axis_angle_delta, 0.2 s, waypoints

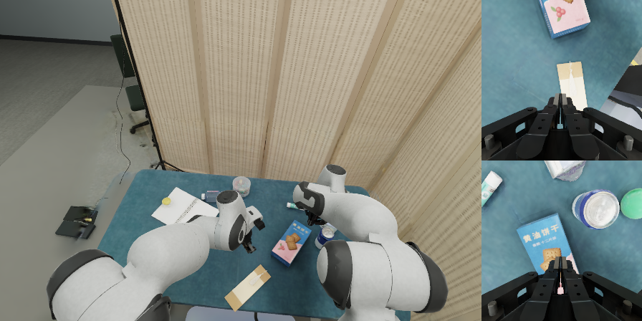R 507 -302 177, -6 4 -100, -81 -58 3, 1. L 357 -28 187, -6 -26 -96, -80 -56 20, 2. Camera -74 9 1126, 70 2 -71, 6 -100 3

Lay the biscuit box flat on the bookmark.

right position: 6.1 -1.6 -5.0; rotation: 0.17 0.09 0.98 10.3; gripper: 0.0
left position: 1.5 -7.9 -5.0; rotation: -0.33 0.51 0.79 12.0; gripper: 0.0
